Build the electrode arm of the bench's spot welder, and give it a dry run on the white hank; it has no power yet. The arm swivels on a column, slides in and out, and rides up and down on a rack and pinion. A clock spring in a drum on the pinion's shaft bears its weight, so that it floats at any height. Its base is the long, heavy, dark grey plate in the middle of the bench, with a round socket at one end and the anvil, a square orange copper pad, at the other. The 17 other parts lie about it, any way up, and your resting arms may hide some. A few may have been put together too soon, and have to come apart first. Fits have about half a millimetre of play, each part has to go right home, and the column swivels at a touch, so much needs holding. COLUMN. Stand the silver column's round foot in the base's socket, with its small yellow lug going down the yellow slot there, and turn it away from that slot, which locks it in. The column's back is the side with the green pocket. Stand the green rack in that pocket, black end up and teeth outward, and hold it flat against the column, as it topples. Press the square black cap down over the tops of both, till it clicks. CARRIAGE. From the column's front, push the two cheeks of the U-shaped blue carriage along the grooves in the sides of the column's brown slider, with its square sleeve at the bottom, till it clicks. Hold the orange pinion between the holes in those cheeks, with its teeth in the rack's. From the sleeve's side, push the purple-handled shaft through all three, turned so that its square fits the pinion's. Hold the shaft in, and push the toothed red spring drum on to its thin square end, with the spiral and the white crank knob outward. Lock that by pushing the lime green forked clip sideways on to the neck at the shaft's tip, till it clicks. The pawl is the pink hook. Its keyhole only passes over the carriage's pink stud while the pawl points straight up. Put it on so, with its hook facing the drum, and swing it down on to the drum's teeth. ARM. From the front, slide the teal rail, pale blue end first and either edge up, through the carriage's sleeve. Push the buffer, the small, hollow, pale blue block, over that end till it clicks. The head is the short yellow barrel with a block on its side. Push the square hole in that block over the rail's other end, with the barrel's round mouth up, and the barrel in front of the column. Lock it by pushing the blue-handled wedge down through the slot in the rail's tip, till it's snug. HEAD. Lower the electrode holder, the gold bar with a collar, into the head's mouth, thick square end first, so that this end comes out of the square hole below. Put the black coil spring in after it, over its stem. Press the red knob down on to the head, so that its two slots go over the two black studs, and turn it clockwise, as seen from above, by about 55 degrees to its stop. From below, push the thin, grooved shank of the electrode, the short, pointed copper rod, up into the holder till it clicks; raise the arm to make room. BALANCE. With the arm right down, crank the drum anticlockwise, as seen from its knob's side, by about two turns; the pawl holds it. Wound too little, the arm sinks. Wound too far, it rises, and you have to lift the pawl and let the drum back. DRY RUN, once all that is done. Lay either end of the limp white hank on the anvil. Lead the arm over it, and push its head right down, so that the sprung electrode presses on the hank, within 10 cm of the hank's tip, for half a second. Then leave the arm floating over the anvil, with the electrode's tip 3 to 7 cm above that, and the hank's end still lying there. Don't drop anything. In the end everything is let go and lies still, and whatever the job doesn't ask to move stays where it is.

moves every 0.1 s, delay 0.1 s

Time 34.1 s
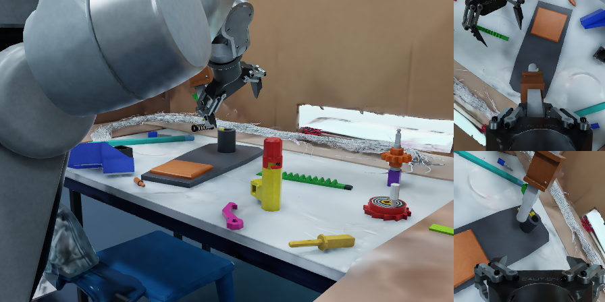C514 R507538481516567572579447532101e480503339 L488508513526596514405522524024e381452530

L542489505519516512490
L525502505511509508490
L511507505505504504490e519481495
L506504504e507478498
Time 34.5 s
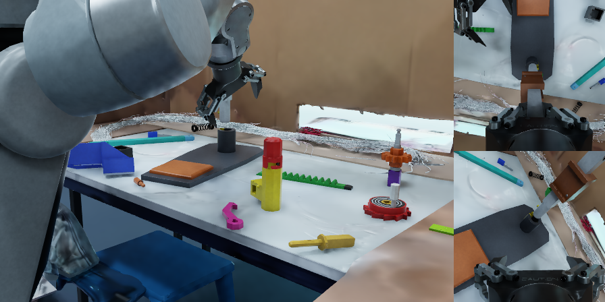C514 R507538481516567572579447532101e480503339 L504506513516594531412499548024e409429532

L500501505
hold
L502496501
L502496501
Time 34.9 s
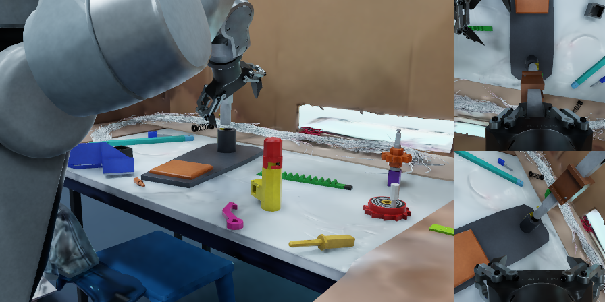C514 R507538481516567572579447532101e480503339 L503507514515594532412498547024e410425532

L502497501
L502498500
L502498500
L501498500
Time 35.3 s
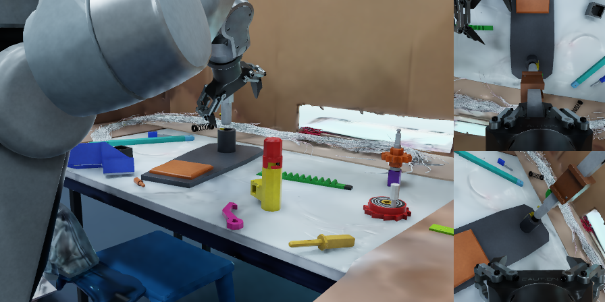C514 R507538481516567572579447532101e480503339 L503507514515594532412498547024e410425532

hold
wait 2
L500503501
L500505502
L499510501e502486499
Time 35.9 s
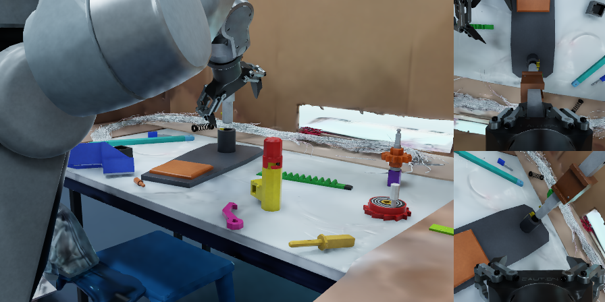C514 R507538481516567572579447532101e480503339 L504507514516593532412499548024e411424531

L499513501e503482498
L498509501
L498507500
L500505500e504483497
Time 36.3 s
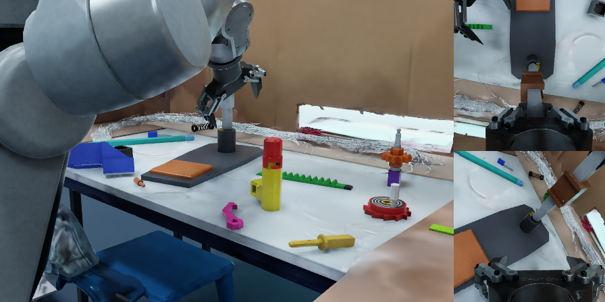C514 R507538481516567572579447532101e480503339 L504510515516593532412499547024e411420531

L500505499e505478496
L500502501
L499502500
hold
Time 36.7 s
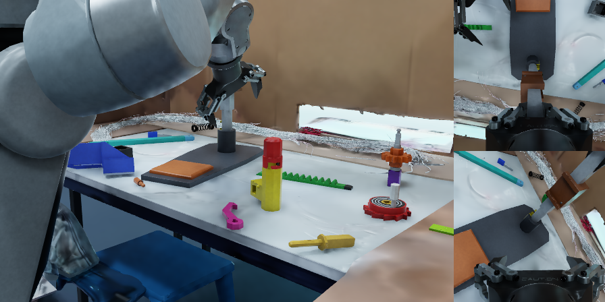C514 R507538481516567572579447532101e480503339 L504511515516593532412498547024e413415530

hold
L500505500
L500508500
L500508500
L500506500e504488497
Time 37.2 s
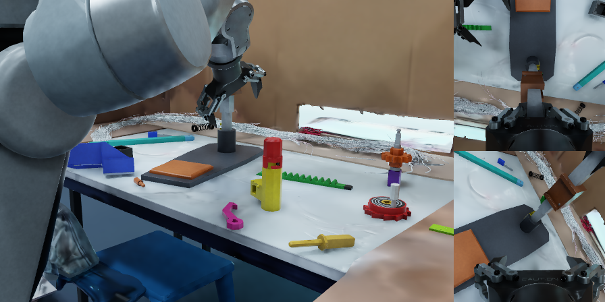C514 R507538481516567572579447532101e480503339 L503513515516593532412499547024e413415530

L500505500e505484496
L500504500
L500504500
L500503500
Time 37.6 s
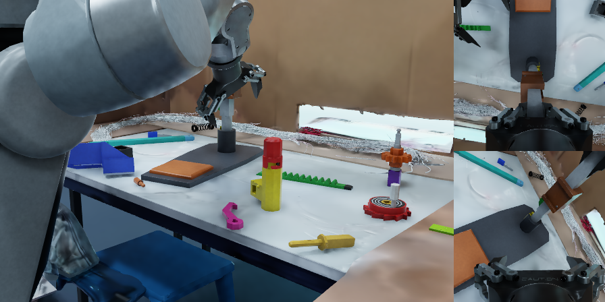C514 R507538481516567572579447532101e480503339 L503515515516593532412499547024e414412529

L500502500e502494498
Le502493498
hold
hold
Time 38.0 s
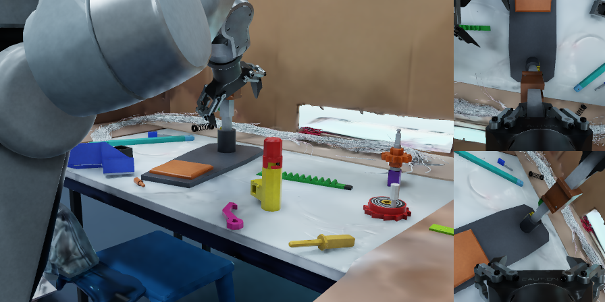C514 R507538481516567572579447532101e480503339 L503515515516593532412498547024e415411528

hold
hold
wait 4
L500504500
L500508500
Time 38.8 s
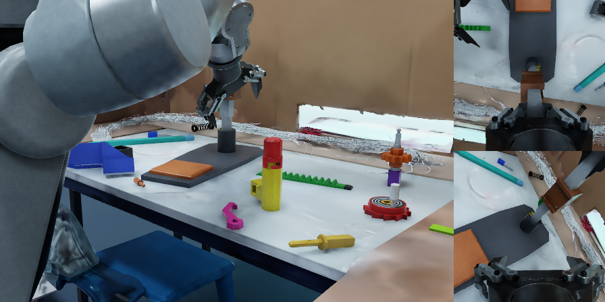C514 R507538481516567572579447532101e480503339 L503516515516593532412499547024e415411528

L500511500
L500512500
L500512500
L500511500
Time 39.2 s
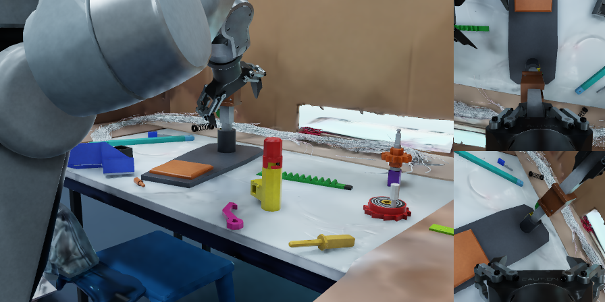C514 R507538481516567572579447532101e480503339 L503519515516593532412499547024e416412528

L500509500e504498498
L500507500e503497498
L500502500
hold
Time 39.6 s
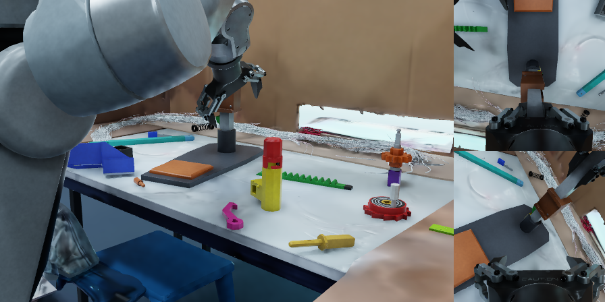C514 R507538481516567572579447532101e480503339 L503522515516593532412498547024e417412528

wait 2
L500501500499504500490
L500501500499508500490
L500500499500517500490
L500501499500525500490
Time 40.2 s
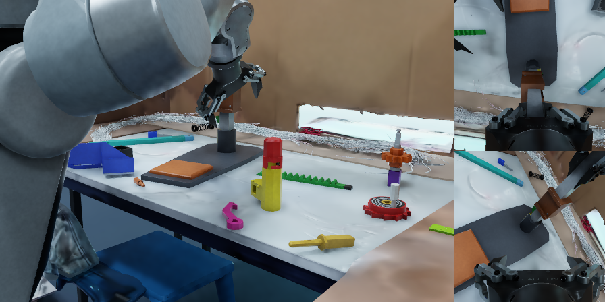C514 R507538481516567572579447532101e480503339 L504522515518594530417498556024e415412529

L499501499500527500490
L499501499500528499490
L499501499499529500490e474505507
L499501499499529500490e476507506
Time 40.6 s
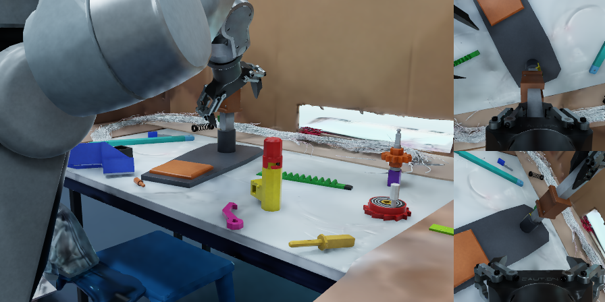C514 R507538481516567572579447532101e480503339 L504522514529593520447498585024e406409531

L499501499499528500490
L499501498500528500490
L499501499500528500490
L499501499499528500490
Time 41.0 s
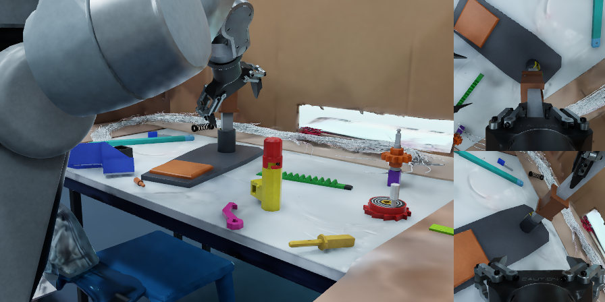C514 R507538481516567572579447532101e480503339 L504522513535593506488498599024e399410532

L500501499499528501490e504484496
L500501499499528501490e512476493
L499501499500529500490
L499501499500529500490
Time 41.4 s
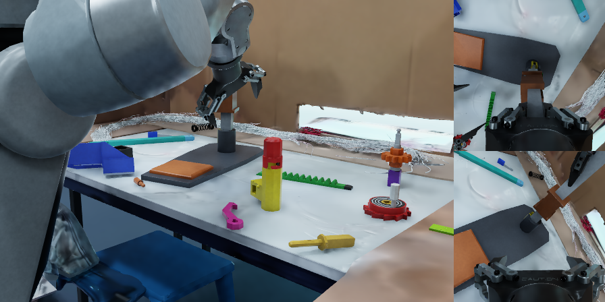C514 R507538481516567572579447532101e480503339 L503522512534594490531499595024e400405531

L500501499500528501490e521485491
L500501499500528501490e524488491
L500501499500529500490
L500501499499529500490
